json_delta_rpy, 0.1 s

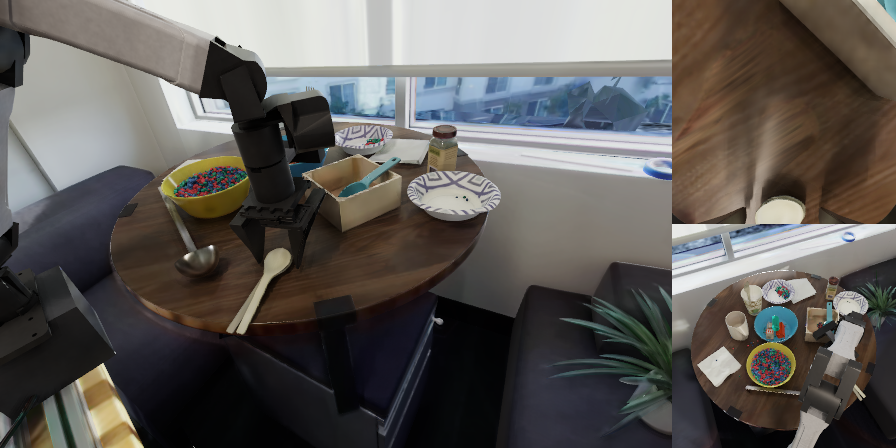R 315 -242 19, 7 2 -100, 46 -89 2, 62. Camera 137 -587 335, 54 62 -58, 70 -70 -10

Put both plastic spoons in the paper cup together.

{"arm": {"position": {"x": 0.4, "y": 0.3, "z": 0.6}, "rotation": {"roll": -0.1, "pitch": -0.1, "yaw": 0.0}, "grip": 0.85}}
